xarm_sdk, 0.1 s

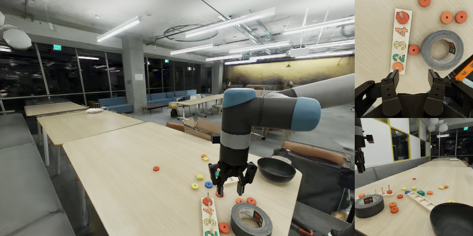R 417 145 184, -1 0 -100, -89 -46 1, 50. Camera 401 542 511, 42 -87 -26, -90 -43 -1
arm.set_servo_cartesian([417.3, 145.1, 184.4, 179.5, -0.1, -62.3])
arm.set_gripper_position(498)

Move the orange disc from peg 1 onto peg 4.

arm.set_servo_cartesian([445.9, 205.0, 102.1, 179.9, -0.2, -70.4])
arm.set_gripper_position(500)
